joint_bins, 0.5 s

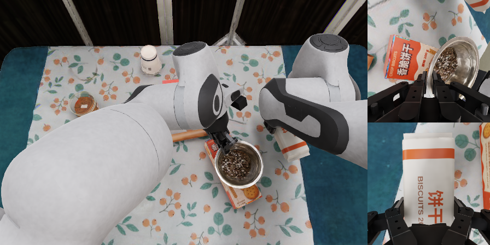R joints -14 17 9 -125 -10 133 117, 513 -312 103, -17 -7 -98, -34 94 -1, 67. L joints -33 25 2 -112 -35 122 -5, 438 -128 121, -38 -32 -87, -65 -57 50, 9. Camera 236 -14 844, 36 0 -93, 2 -100 1

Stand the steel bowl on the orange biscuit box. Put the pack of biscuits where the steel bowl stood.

128 128 128 128 128 128 128 81 128 129 128 129 127 129 129 1
